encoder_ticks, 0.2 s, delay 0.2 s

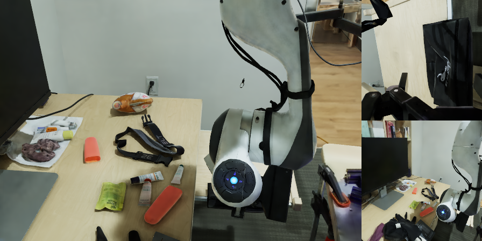R joints -17 38 9 -143 -98 126 93, 318 -181 3, -5 -74 -67, 4 67 -75, 87. Camera 315 563 631, 18 -84 -51, -98 -21 0
1856,2484,2150,419,938,3480,3101,87

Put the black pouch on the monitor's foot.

1837,2595,2119,503,855,3498,3129,88
